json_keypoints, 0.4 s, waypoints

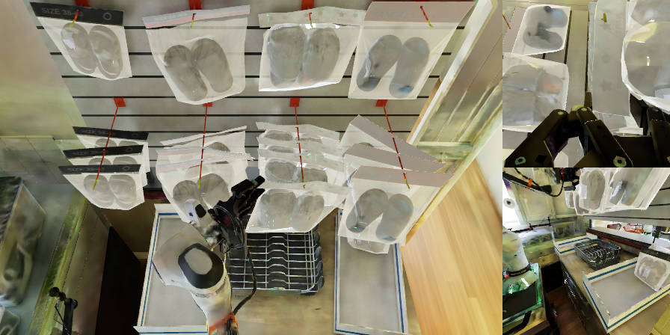R 548 -9 658, 72 -69 2, -1 -4 -100, 43. Camera -16 2 1504, 59 2 -80, 3 -100 0
{"arm": {"points": [461.4, 74.5, 656.5, 548.3, -7.5, 689.9, 547.5, -9.8, 627.0]}}

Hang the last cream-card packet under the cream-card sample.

{"arm": {"points": [464.2, 74.6, 655.4, 551.0, -7.7, 669.7, 551.0, -8.6, 646.8]}}
